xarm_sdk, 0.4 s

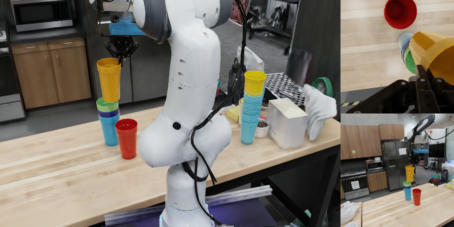R 518 80 384, 3 12 -99, -3 99 12, 3. Camera -673 245 867, 82 -25 -51, -29 -96 -1
arm.set_servo_cartesian([518.3, 80.1, 384.1, 173.1, 2.0, -178.7])
arm.set_gripper_position(26)

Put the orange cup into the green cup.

arm.set_servo_cartesian([577.2, 100.6, 376.7, 175.1, -0.2, -180.1])
arm.set_gripper_position(0)
